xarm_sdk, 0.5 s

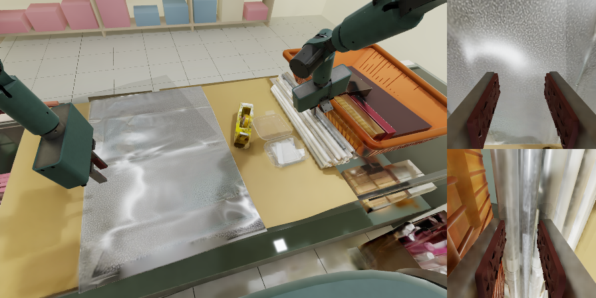R 638 -492 101, 13 -42 -90, 0 90 -43, 19. L 532 162 122, 0 -18 -98, 100 2 0, 30. Base. Head -16 52. Camera 206 -17 558, 59 -21 -78, -27 -96 6
right.set_servo_cartesian([637.7, -492.0, 100.7, -154.5, 6.8, -176.4])
right.set_gripper_position(190)
left.set_servo_cartesian([532.1, 162.2, 121.7, -179.8, 10.1, 91.1])
left.set_gripper_position(294)
base.move(0.0, 0.0, 0.0)
head.move(-15.8, 51.9)

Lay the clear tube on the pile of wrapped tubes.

right.set_servo_cartesian([634.5, -481.9, 124.6, -154.5, 6.9, -176.6])
left.set_servo_cartesian([532.2, 161.9, 121.6, -179.8, 10.1, 91.1])
left.set_gripper_position(301)
head.move(-15.8, 51.8)
